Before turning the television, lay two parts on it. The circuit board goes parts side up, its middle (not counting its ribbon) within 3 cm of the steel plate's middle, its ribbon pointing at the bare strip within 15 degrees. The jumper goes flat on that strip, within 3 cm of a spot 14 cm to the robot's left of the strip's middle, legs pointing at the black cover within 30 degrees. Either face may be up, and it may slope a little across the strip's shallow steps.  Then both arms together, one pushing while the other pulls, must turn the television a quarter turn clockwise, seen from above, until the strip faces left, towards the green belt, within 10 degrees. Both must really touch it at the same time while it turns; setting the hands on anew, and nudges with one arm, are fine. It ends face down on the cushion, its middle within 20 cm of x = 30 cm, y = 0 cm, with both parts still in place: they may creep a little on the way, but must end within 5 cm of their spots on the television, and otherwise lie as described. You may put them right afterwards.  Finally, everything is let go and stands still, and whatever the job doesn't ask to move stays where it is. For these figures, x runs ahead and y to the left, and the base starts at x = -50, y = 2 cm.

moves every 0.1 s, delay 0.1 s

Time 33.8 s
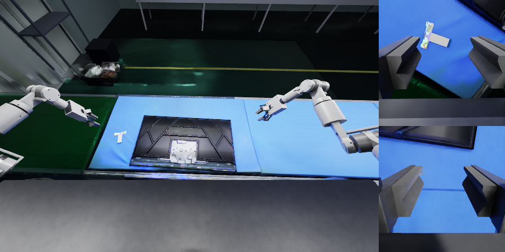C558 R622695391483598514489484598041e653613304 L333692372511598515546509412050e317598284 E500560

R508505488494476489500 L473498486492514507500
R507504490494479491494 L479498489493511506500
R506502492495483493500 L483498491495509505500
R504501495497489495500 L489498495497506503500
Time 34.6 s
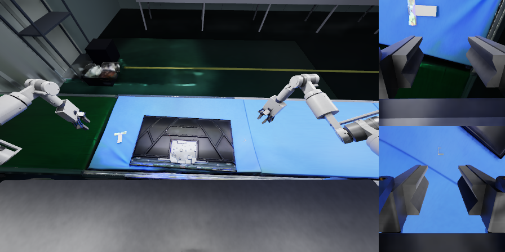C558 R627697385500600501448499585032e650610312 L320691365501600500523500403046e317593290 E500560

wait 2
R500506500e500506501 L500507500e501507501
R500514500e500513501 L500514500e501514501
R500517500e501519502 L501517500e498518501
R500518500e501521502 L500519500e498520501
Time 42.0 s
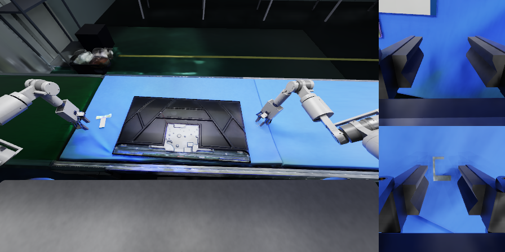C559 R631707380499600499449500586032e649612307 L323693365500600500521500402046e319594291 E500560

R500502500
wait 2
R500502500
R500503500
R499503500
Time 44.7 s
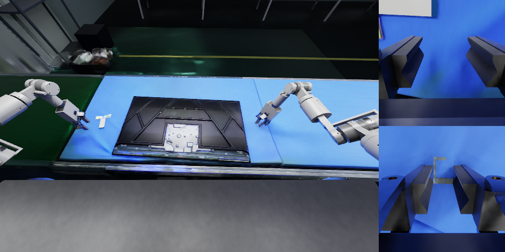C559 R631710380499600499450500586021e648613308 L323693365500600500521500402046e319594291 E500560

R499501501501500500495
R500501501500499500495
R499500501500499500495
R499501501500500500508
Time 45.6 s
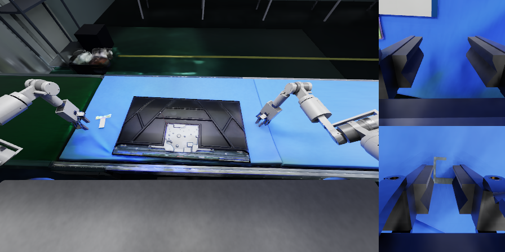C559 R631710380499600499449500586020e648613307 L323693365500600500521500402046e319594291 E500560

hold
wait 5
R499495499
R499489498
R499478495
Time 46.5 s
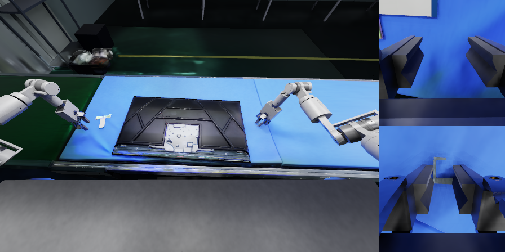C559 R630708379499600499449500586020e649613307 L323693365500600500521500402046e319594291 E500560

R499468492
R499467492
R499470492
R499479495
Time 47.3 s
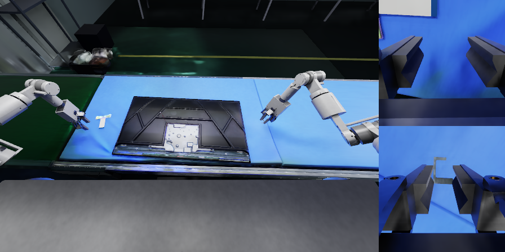C559 R630691375499600499449500586020e656610305 L323693365500600500521500402046e319594291 E500560

hold
B502505500
B502509500
B503514500
B503518500
B503520500
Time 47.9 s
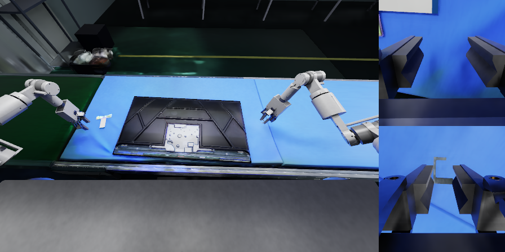C559 R629691375499600499449500586020e655610305 L323693365500600500521500402046e318594291 E500560

B503520500
B504520500
B504520500
B504519500
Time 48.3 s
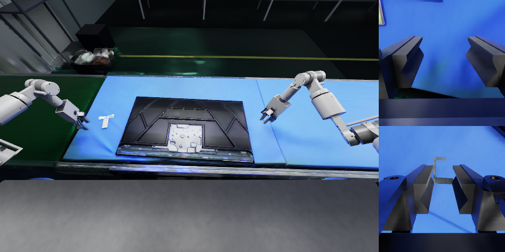C559 R631690375499600499448500585020e658608305 L324691359500600500523500403046e321593285 E500560

B503519500
B503519500
B503520500
B503520500
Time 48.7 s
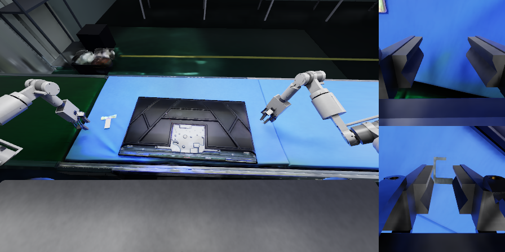C559 R628689373499600499450500586020e654608303 L321691366500600500521500402046e317593291 E500560

B504520500
B504520500
B504520500
B503520500
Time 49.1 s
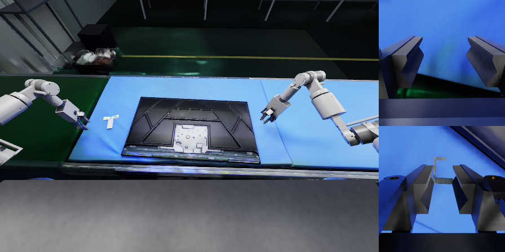C559 R631691373499600499449500586020e657609303 L324692364500600500521500402046e320594290 E500560

B503520500
B503519500
B503519500
B503519500
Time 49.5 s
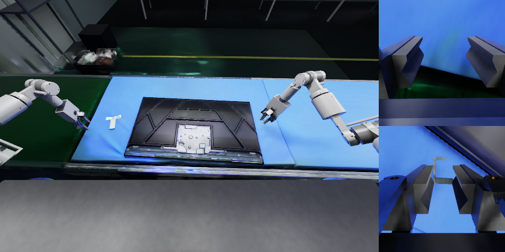C559 R628691374499600499449500586020e654609303 L322692364500600500521500402046e318594290 E500560

B503519500
B504520500
B504520500
B504520500
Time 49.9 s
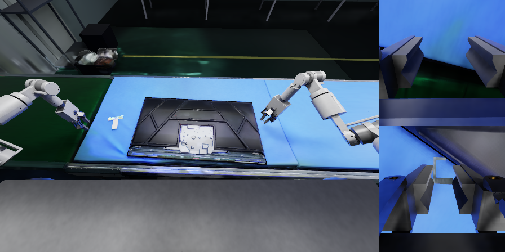C559 R633689374499600499449500586020e658607304 L326690365500600500521500402046e322592291 E500560

B503520500
B503520500
B503519500
B503519500
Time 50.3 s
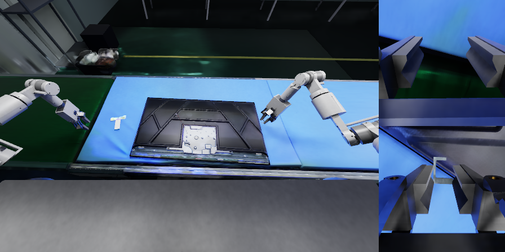C560 R633691376499600499449500586020e659609305 L326692366500600500521500402046e322594292 E500560

B504519500
B504520500
B504520500
B503520500
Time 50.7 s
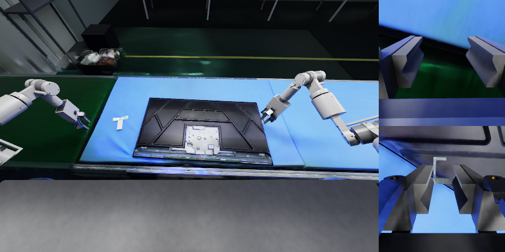C560 R631692373499600499449500586020e658611303 L325693363500600500521500402046e321595288 E500560

B503520500
B503520500
B503520500
B504520500
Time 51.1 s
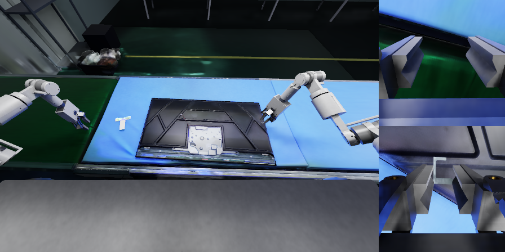C560 R630691371499600499450500587020e655610300 L323693364500600500520500402046e318595290 E500560

B504519500
B504519500
B503519500
B503519500
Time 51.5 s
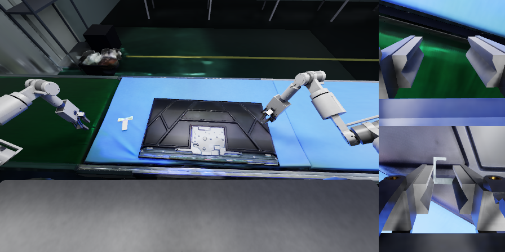C560 R634691374499600499448500585020e661610304 L327693360500600500523500403046e324594285 E500560

B503520500
B503520500
B503520500
B503520500
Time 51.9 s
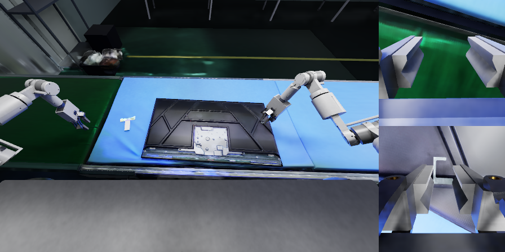C558 R630691377499600499449500586020e657609307 L324692366500600500522500402046e320594291 E500560

B504520500
B504520500
B504520500
B503519500
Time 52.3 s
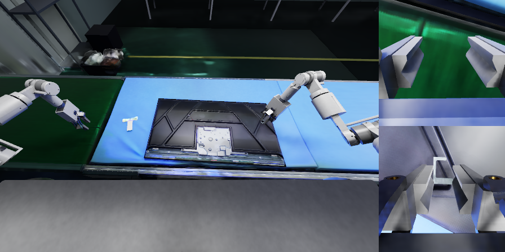C559 R630692377499600499450500586020e655610307 L323693370500600500521500402046e319595295 E500560

B503519500
B503519500
B503519500
B504520500
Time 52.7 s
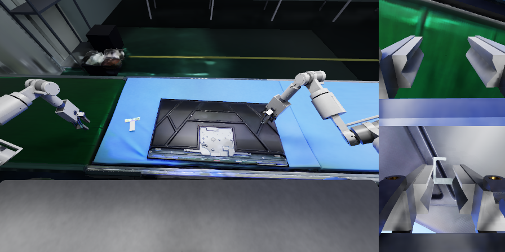C558 R629689376499600499449500586020e655607306 L322690367500600500521500402046e318592292 E500560

B504520500
B504520500
B503520500
B503520500
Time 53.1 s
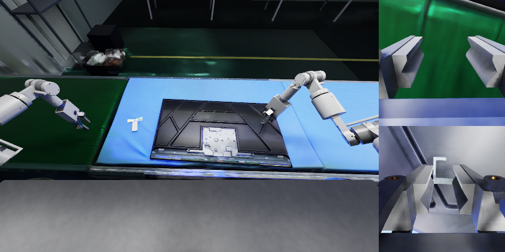C559 R632690374499600499450500586020e658608303 L326691366500600500521500402046e321593292 E500560

B503520500
B503519500
B504519500
B504519500
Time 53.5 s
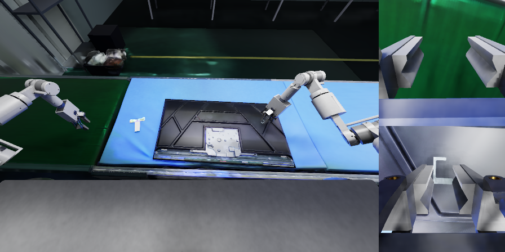C559 R629693374499600499449500586020e655611304 L323694365500600500521500402046e318596291 E500560

B504520500
B503520500
B503520500
B503520500
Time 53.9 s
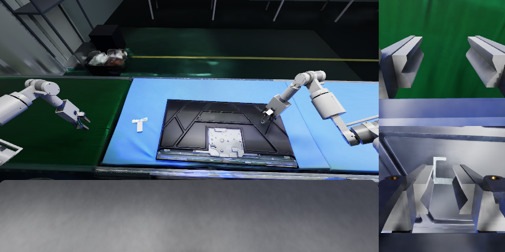C560 R631690370499600499450500586020e657609299 L325692362500600500521500402046e320594288 E500560

B503520500
B503519500
B503519500
B504519500
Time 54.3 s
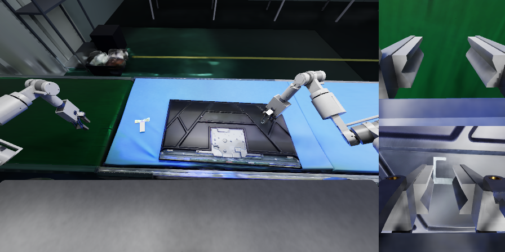C559 R629691371499600499449500586020e655609301 L323692362500600500521500402046e319594287 E500560

B504519500
B504520500
B503520500
B503520500
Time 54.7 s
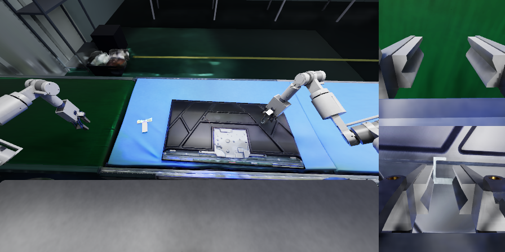C559 R631694374499600499450500586020e657613304 L325696366500600500521500402046e320598292 E500560

B503520500
B503520500
B504520500
B504520500
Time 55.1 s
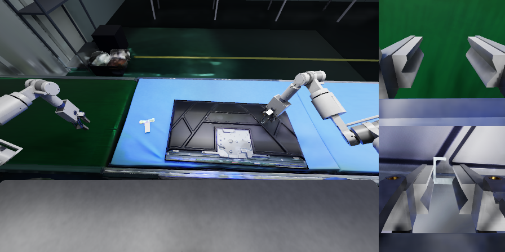C559 R630690375499600499449500586020e656609305 L324691366500600500521500402046e319593292 E500560

B504520500
B503519500
B503519500
B503519500
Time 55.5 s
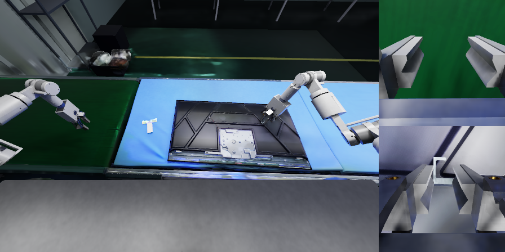C559 R630692374499600499449500586020e656610303 L323693364500600500522500402046e319595289 E500560

B503519500
B503520500
B504520500
B504520500
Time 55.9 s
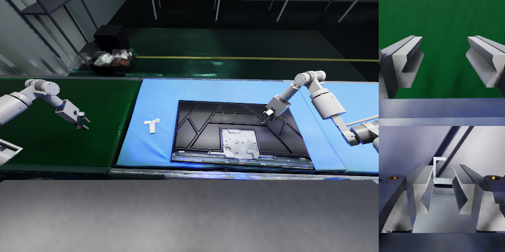C559 R628690373499600499449500586020e653608303 L321691365500600500521500402046e317593290 E500560

B504520500
B503520500
B503520500
B503519500
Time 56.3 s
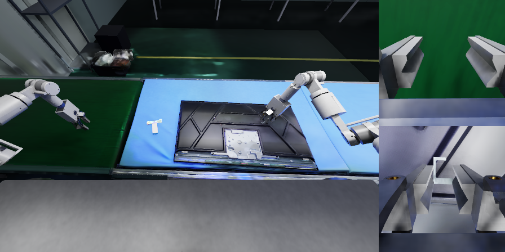C559 R628689374499600499449500586020e654608304 L321691364500600500522500402046e317593289 E500560

B503519500
B503519500
B504519500
B504520500
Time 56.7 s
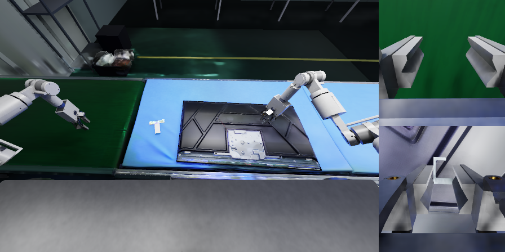C559 R629692379499600499449500586020e655610308 L323693370500600500521500402046e318595296 E500560

B504520500
B503515500
B502510500
B501505500
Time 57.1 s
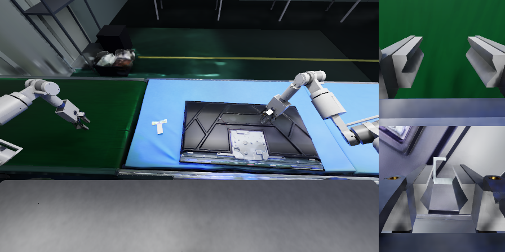C559 R629691374499600499449500586020e656610304 L323693363500600500522500402046e319595289 E500560

hold
hold
hold
R493499498500501500500
R486497495500502500500
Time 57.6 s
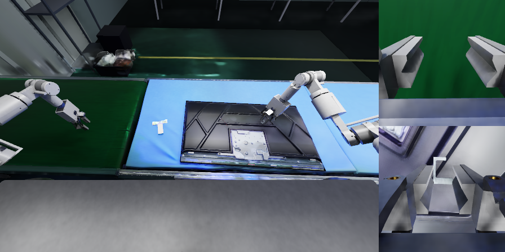C559 R629691374499600499449500586020e655610304 L323693363500600500522500402046e319595289 E500560

R471497488500505500500
R458497483500508500500
R448498476500508500500
R443500472500510500500
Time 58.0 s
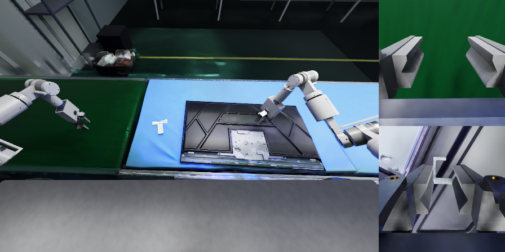C559 R616689368499600500458500591020e651614303 L323693363500600500522500402046e319595289 E500560

R442501467500511500500
R444501463500510500500
R447501459500510500500
R450501457500511500500
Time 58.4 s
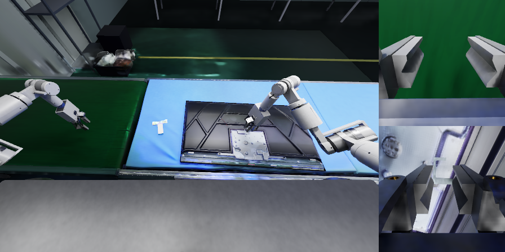C559 R593689354499600500474500597020e640622299 L323693363500600500522500402046e319595289 E500560

R454501453500511500500
R456501450500511500500
R460502447500511500500
R464501445500510500500
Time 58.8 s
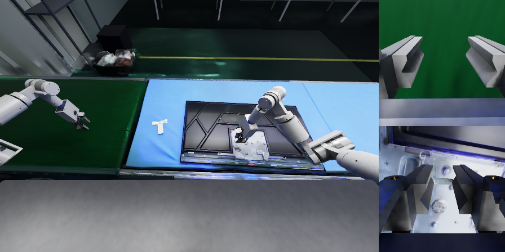C559 R574689334500600500492500600020e628631290 L323693363500600500522500402046e319595289 E500560

R469507445499509500500
R472512447499508500500
R481516460500504500500
R488518473
